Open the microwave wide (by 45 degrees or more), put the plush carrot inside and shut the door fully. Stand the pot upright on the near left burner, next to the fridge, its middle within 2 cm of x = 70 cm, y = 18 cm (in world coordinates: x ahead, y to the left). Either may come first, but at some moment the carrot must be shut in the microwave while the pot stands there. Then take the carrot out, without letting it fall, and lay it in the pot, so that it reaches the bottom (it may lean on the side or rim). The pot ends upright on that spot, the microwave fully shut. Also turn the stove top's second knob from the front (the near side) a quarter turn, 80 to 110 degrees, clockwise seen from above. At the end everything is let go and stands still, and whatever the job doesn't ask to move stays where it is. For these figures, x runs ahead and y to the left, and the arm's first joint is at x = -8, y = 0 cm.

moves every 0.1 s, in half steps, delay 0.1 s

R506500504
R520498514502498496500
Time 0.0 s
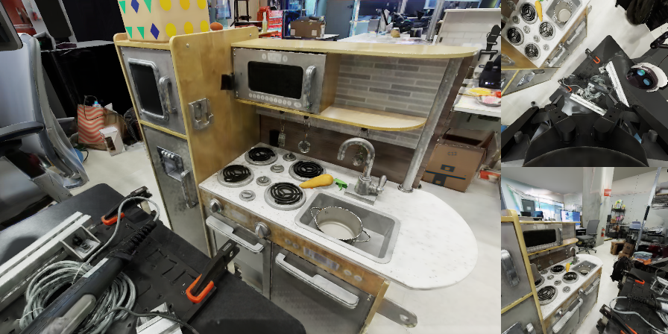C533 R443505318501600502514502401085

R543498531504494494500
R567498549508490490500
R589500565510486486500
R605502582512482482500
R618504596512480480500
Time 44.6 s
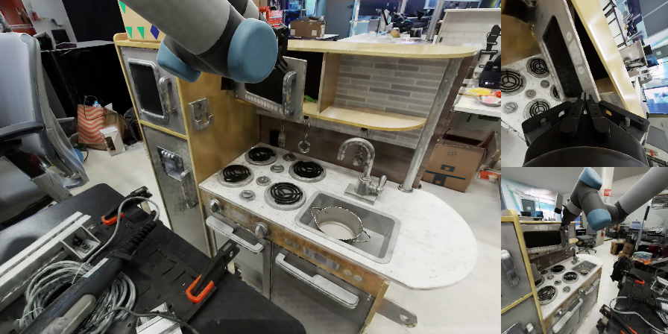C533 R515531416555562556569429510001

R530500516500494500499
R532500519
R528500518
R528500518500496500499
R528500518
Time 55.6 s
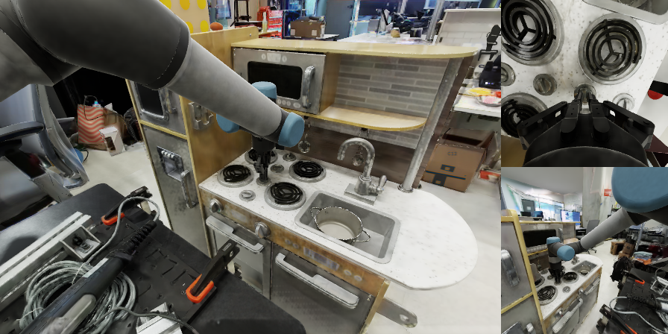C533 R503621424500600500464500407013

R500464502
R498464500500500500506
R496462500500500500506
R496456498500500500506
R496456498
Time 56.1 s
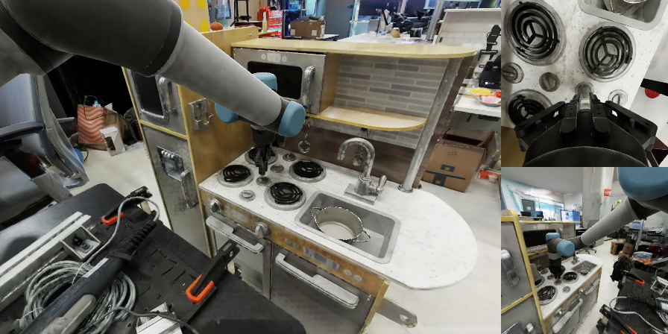C533 R502615424500600499464499407019

R498468500
R498480500
R500490502
R500490502
R500490502
R500492502
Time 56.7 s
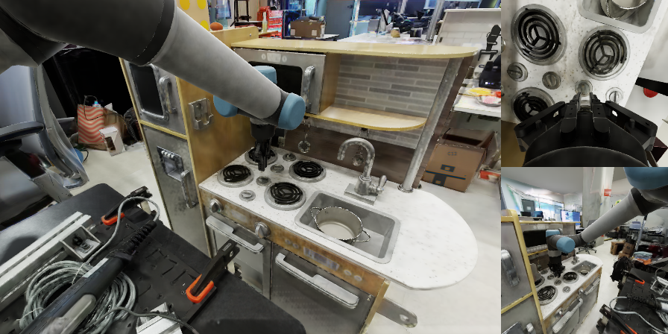C533 R502611423500600499464499407019

R500494502
R500496502
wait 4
R508504498500498496500
R534514491500496488500
R570530479498492474500
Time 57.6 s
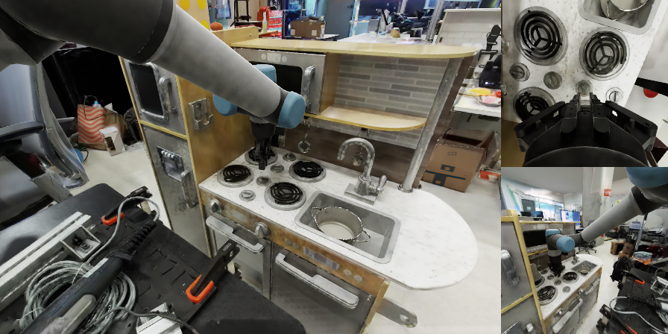C533 R503610423502600500465500406019

R605544464495490462500
R627552450489488452500
R639548436485490446500
R639542422483492444500
R631532412481496444500
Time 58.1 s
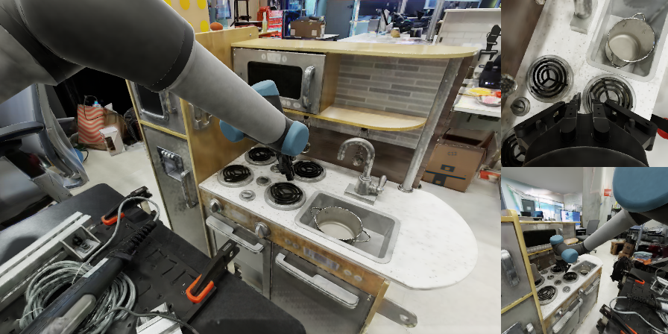C533 R528617415535593495473505404019

R614522406479500448500
R594514406479502452500
R569508411481504460500
R547506425485504470500
R527508448488504482500
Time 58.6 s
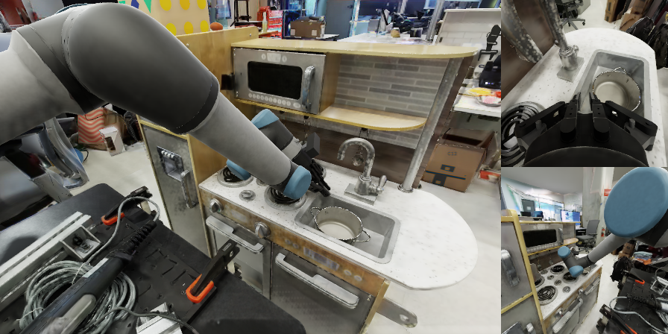C533 R551618396568572483474502403019

R510512472494502492500
R502514488
R498512494
R498512494
R498512494
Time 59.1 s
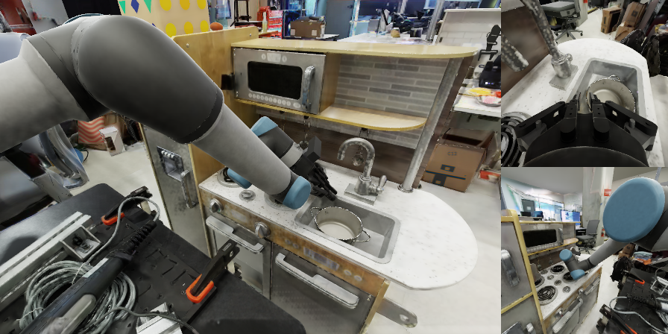C533 R553618392572567480473501404019

R500508496
R500506496
hold
hold
hold
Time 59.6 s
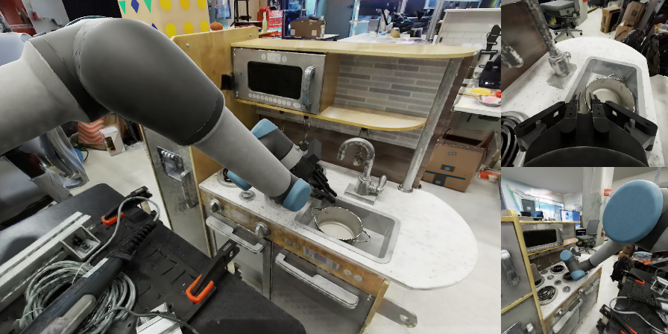C533 R553619391572567480473500404019

hold
R508508498
R514518494
R520524490
R520524490500500498500
R520524494
R518524496
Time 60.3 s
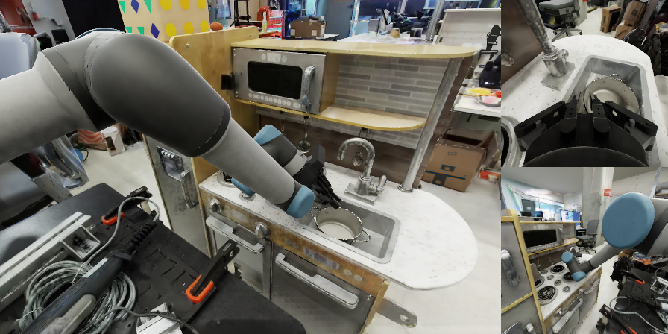C533 R556623389572567479473500404019

R518526494
R518524494
R514518498
R508510500
R504508502
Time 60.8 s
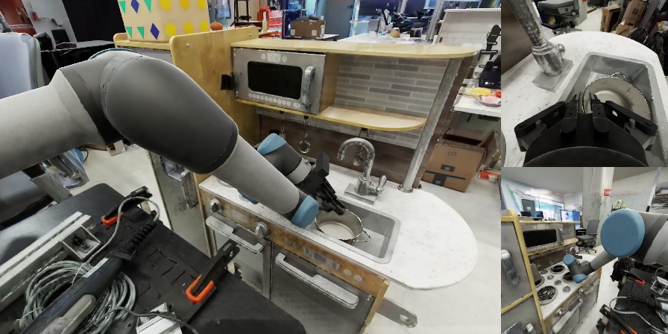C533 R560629388572566479473500404019

R502510502
R502508502
R502506502
R502502502500500498490
R500500502500500498490
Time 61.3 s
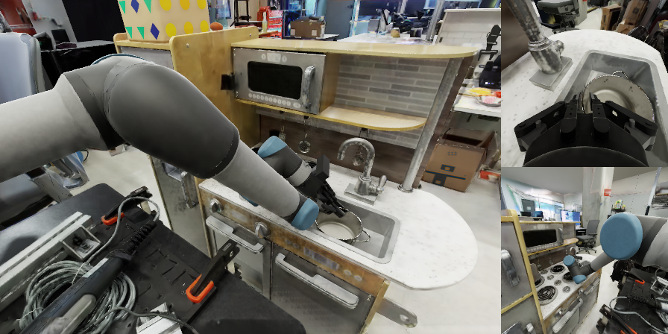C533 R560631388572566479473500404019

R500498502500500500491
hold
hold
hold
hold
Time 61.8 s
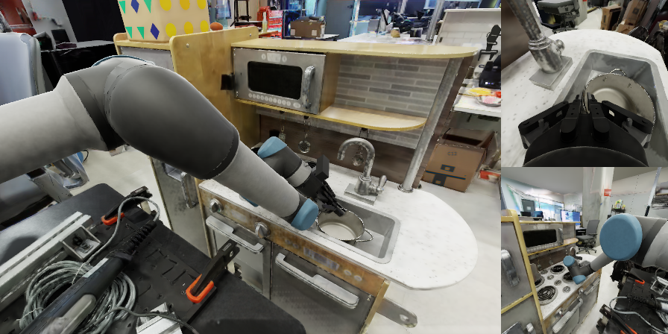C533 R560631388572566479473500404009

hold
hold
hold
R500498500500500500491
R500498500500500500491
R500498500500500500491
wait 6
R502488502
R502476502
R502466502
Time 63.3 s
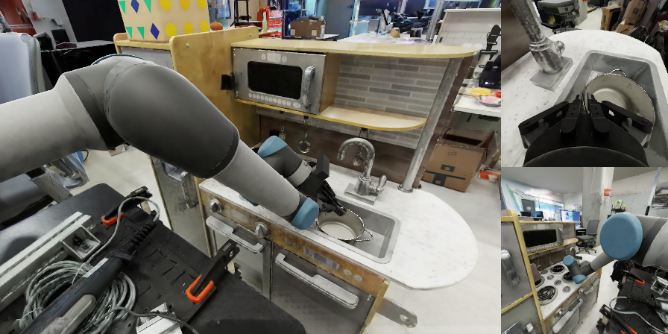C533 R560630388572566479473500404009

R500468500
R500468500
R500468500
R500466502
R498468502
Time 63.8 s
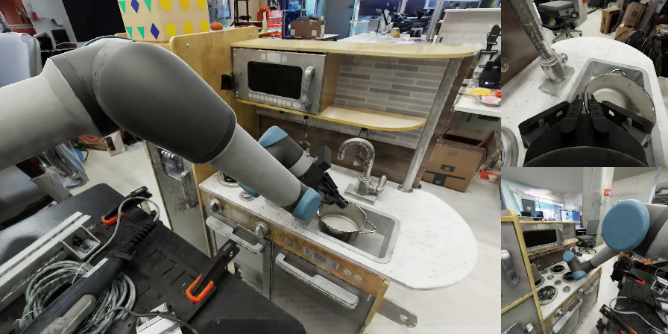C533 R560622388572566479473500404009

R496468502
R492468502
R490468502
R488470502
R488470502
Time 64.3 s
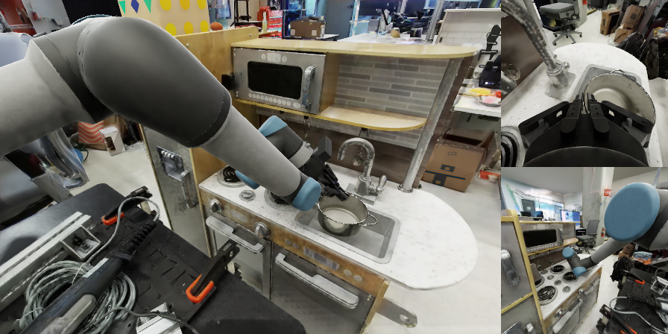C533 R559615388572566479472500404009

R488468502
R488468502
R488468502
R492480502
R494490502
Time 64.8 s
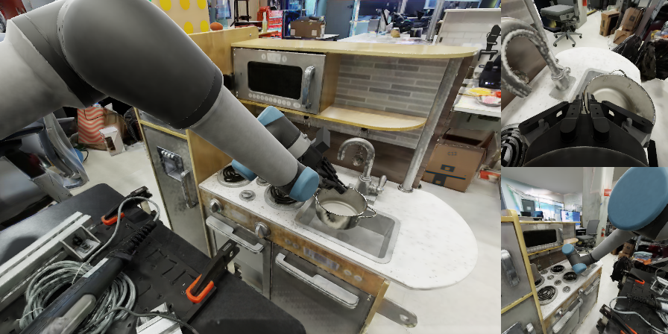C533 R557609388572566479472500404009

hold
hold
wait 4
R496500504500496500491
R484500514500486506491
R464500527500470512491
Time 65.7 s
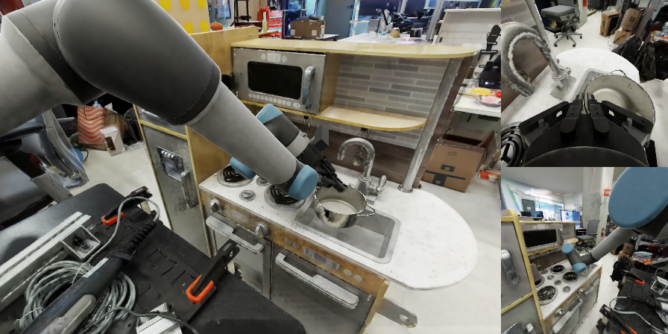C533 R556608389572566480474500403009

R441496543498452516491
R423488555498438516491
R405478560498428516491
R389470562498422512491
R377460560500418506491
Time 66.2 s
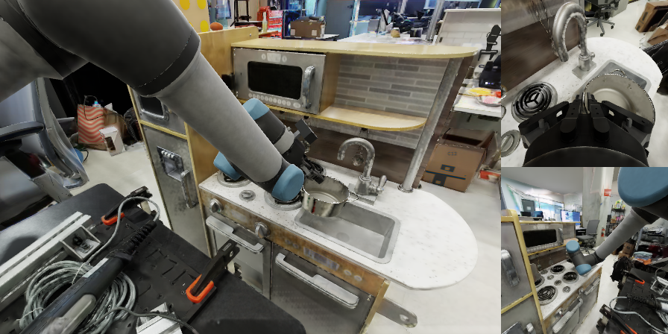C533 R543606398567574505509498400009

R373454556500420500491
R377450546502424498491
R389452536502434494491
R412458525504448494491
R444472515502468494491
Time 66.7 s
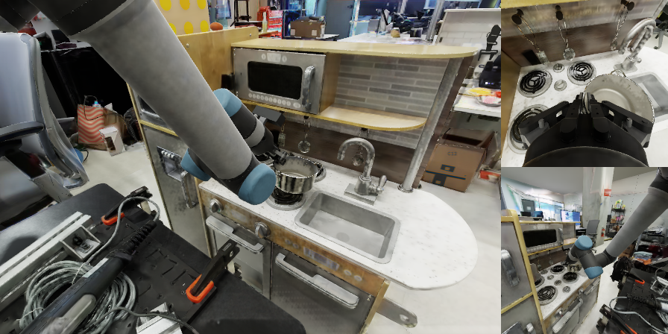C533 R514596410551574544567498426009

R474488506502486498491
R494496502
hold
hold
hold
